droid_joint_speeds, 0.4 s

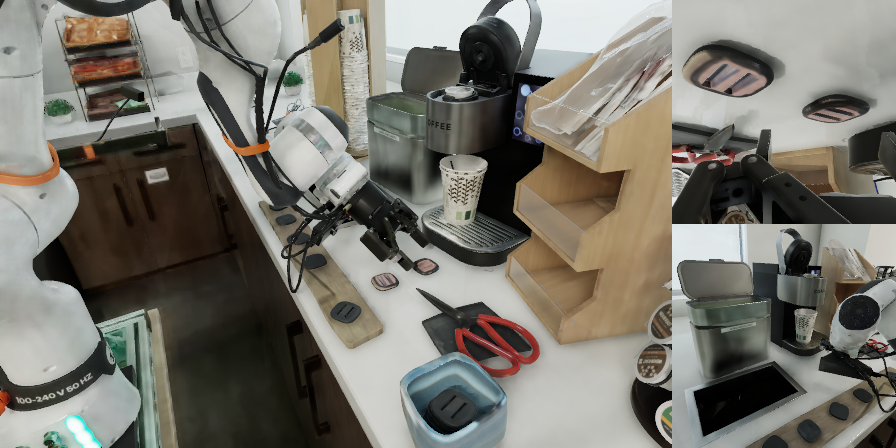R joints -24 21 36 -131 -92 126 137, 580 -9 33, 44 -62 -65, 81 58 0, 75. Camera 206 -551 478, 32 81 -49, 91 -42 -9

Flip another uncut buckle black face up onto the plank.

[0.05, 0.03, -0.06, 0.01, -0.02, 0.01, 0.03, 0.12]
